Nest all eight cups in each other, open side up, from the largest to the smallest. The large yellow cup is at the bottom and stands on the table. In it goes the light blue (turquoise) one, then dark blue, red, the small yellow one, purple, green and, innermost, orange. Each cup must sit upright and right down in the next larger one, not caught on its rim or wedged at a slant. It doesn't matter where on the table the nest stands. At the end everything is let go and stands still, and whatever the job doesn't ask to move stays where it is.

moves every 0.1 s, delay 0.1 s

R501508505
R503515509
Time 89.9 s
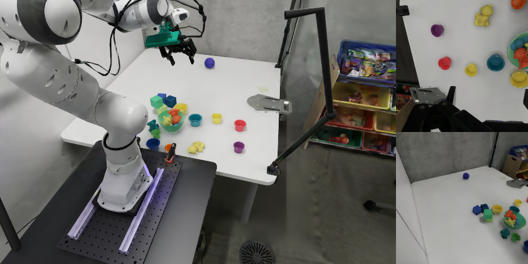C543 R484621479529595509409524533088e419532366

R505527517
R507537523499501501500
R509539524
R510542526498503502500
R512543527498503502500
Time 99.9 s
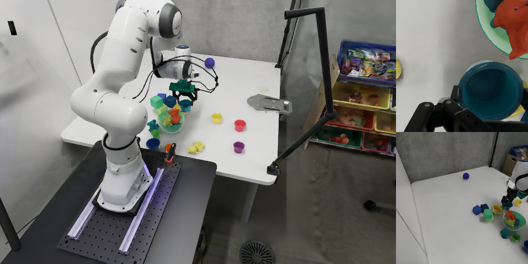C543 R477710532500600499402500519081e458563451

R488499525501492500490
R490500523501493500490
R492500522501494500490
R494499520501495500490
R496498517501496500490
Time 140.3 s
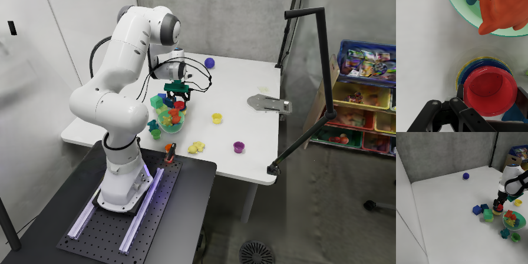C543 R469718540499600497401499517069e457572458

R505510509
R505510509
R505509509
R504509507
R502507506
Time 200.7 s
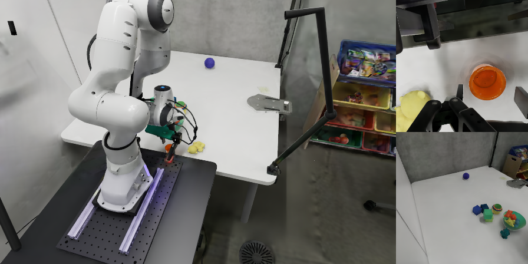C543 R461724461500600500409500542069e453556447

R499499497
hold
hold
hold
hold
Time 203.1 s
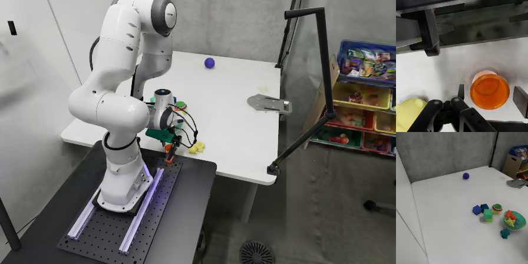C543 R461727459499600500409500541057e455560450

R500501500500501500480
R500500499500501500486
R500500499500501500486
R500492499500501500486
R500484499
R500466501
R500448502
R501431508
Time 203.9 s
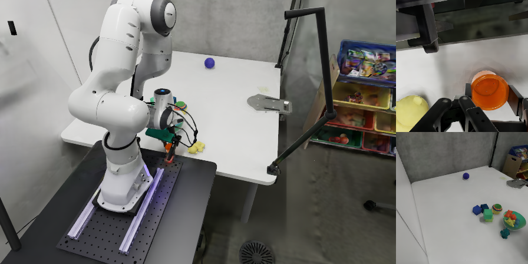C543 R461725461500600501409500541051e453556446

R501419513
R501420525
R502424534
R504442537
R506459538
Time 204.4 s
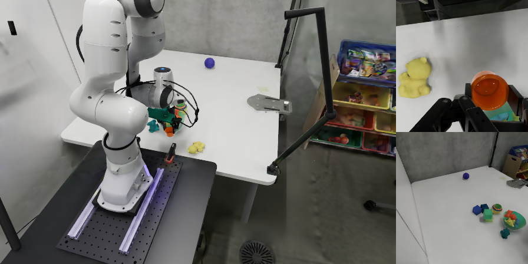C543 R462704472499600502409499541051e449540430

R506474538497501499490
R505486539497502500490
R505492542497502500490
R504497543497502501490
R503501546496502501490
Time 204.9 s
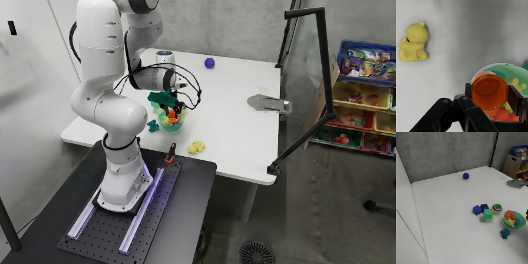C543 R465695488501600503408500540051e447537425

R502502547496502501490
R503503547496503501490
R503502548497503501490
R503502548497503501490
R504501548497502501490
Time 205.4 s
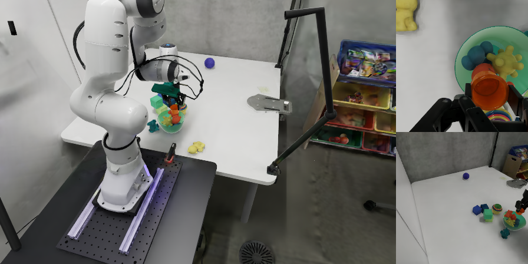C543 R466696505501600502408500540051e449542433

R504501548497502501490
R504502549497502501490
R504502548497503501490
R504506549496503501490
R503509548496503501490
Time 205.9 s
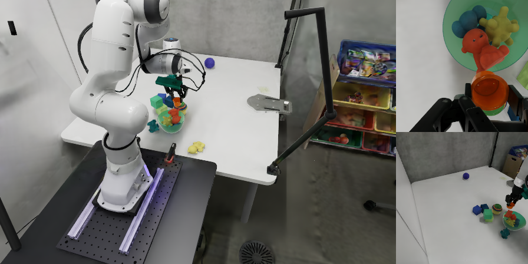C543 R469696523501600503408500540051e451549441

R503510545497503501490
R502509534497502501490
R502511526497502501490
R502512519497502501490
R502512516497502500490
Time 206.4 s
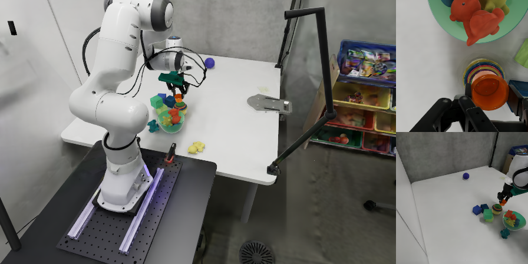C543 R470701537500600502408499540051e453558450

R501511513497502500490
R501508511497502500490
R502504508497502500490
R502503505497503500490
R502503503497502500490
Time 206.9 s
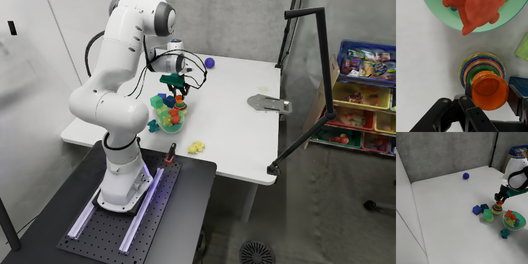C543 R470706541499600502408499540051e454563453

R501504501497502499490
R501504500497502499490
R501502500497502499490
R502500501497502499490
R503497501498502499490
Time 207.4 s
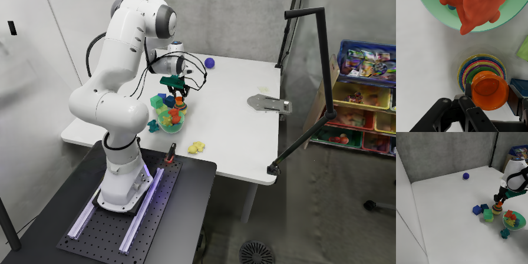C543 R469709541499600501408498540051e454565455

R503496501498502499490
R503495500498502499490
R503495500498502499490
R503495499498502499490
R502496499
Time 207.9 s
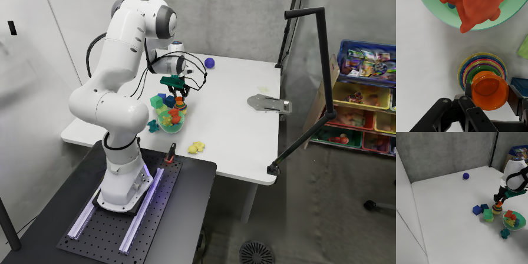C543 R470709541499600501409499541051e454565455

R501497499
R500498498
R500498498
R500499498
R500498498
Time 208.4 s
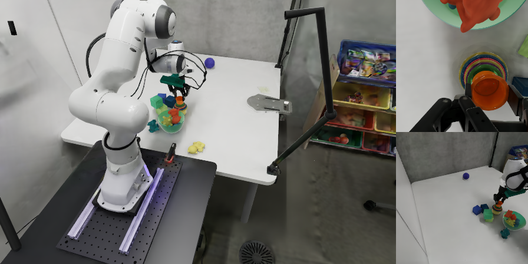C543 R470708541500600500409500542051e453565455

R500498499
R500498499
R499498499
R499498499
R499499499
R499499498
R499499498
R499500498
R500502501
R501504505
R501507506
R501511507
R501515506
R501518506
R502520506
R502520506
R503519507
R503519507
R502521506
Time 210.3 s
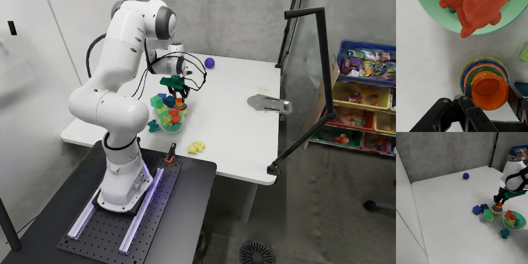C543 R470710540499600498409500542051e453566456

R502521506
R502521506
R502521506
R502521507
R502520506
R501519505
R501519505
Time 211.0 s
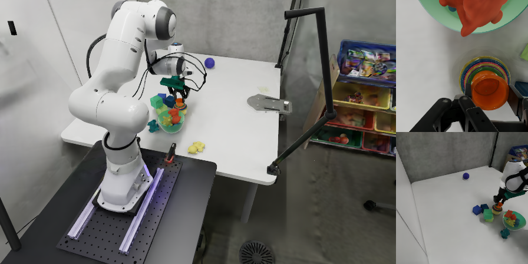C543 R470712540500600499409500542051e454567456

R502516506
R502508507
R503500507
R502498504
R501498502
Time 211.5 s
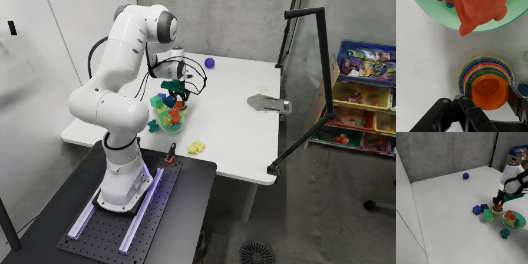C543 R470716541499600500409500542051e454570458

R501498501
R500499501
R500499500
hold
hold
R500498500500500500537
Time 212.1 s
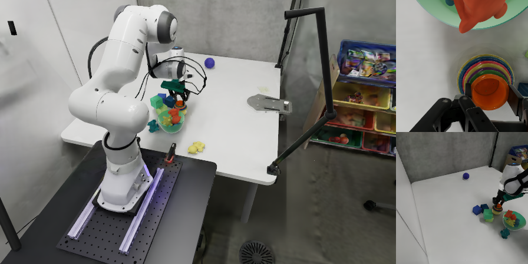C543 R470716542500600500409500542051e454571458

R500497500500500500537
R500492500500500500537
R500487499500500500527
R500474499499500500518
R499461497499500500509
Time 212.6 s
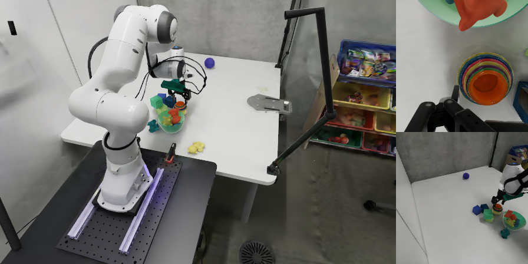C543 R470715543500600501409500542088e454569457

R499453496
R497449491
R495456487497500501500
R493464484497500502500
R491476483497500502500
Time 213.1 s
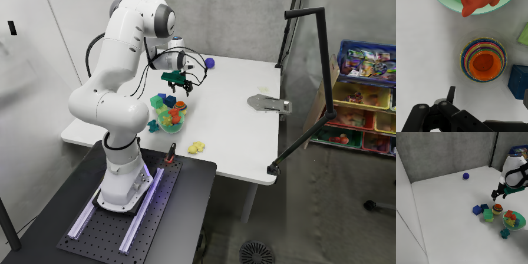C543 R472702546502600503409501542088e453564454

R491485483496500503500
R491490484496500503500
R492492485497500503500
R492491487497500503500
R492491487497500503500
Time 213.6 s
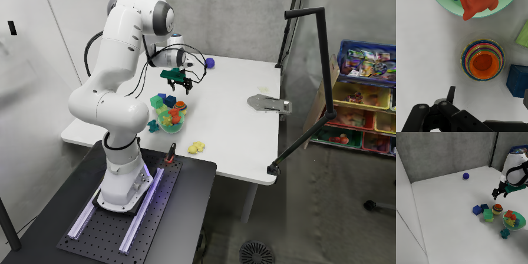C543 R472701544502600502409501541088e452561453

R493491489498500502500
R496492492
R498495495
R499498497
hold
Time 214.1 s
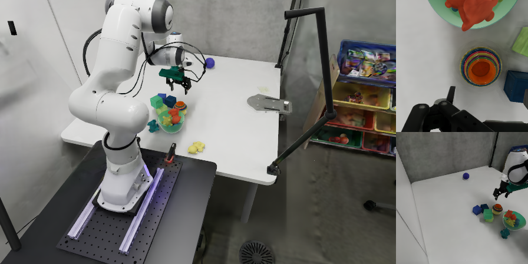C543 R470698541501600500409501542088e452559451

R500503501
R500503502
R501502503
R501502503
R501502503
R501502503
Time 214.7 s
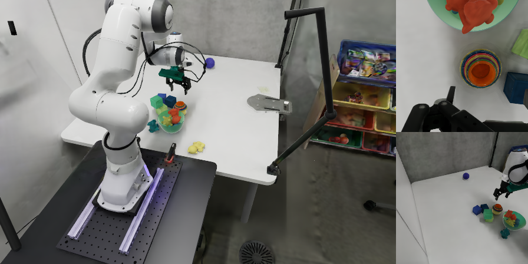C543 R470698541500600499409500542088e452559451

R501502503
R501502503
R501502503
R501502503
R501502503
R501502503
R501502503
R501502502
R500501502
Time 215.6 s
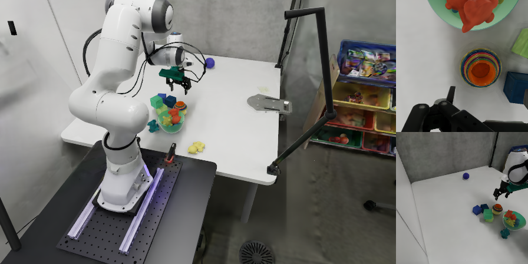C543 R470698541500600500409500541088e452559451

hold
hold
hold
hold
hold
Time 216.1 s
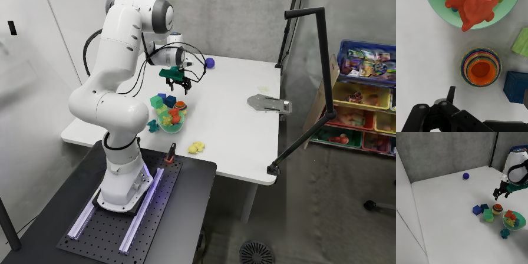C543 R470698542500600500409500542088e452559451

done
